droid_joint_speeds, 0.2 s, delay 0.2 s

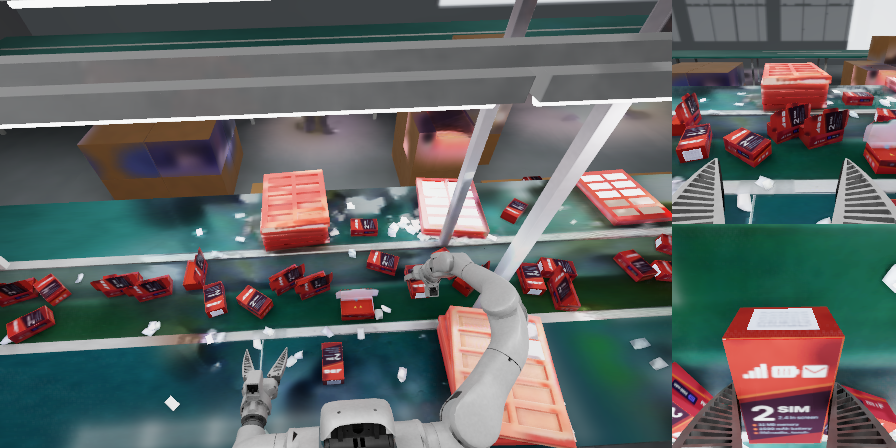R joints 53 -45 -137 -70 -51 31 13, 687 -356 94, 45 1 -89, -1 100 1, 96. L joints 127 -3 -9 -164 -6 18 -6, 343 256 231, 93 -1 -36, -1 -100 0, 119. Camera -107 34 1324, 68 -3 -73, -6 -100 -2

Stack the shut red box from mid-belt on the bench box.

[0.17, -0.11, -0.01, -0.43, 0.15, -0.05, 0.40, 0.54, 0.00, 0.00, 0.00, 0.00, 0.00, 0.00, 0.00, 0.01]
